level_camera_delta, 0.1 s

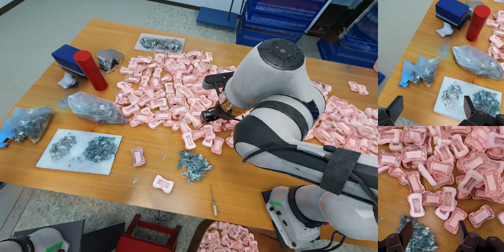R 140 477 289, -4 97 24, 96 -2 26, 71. L -576 305 198, -10 87 49, 98 0 19, 90. Camera 710, 8 88 48, 100 -9 0

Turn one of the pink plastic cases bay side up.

R461512500498502500501
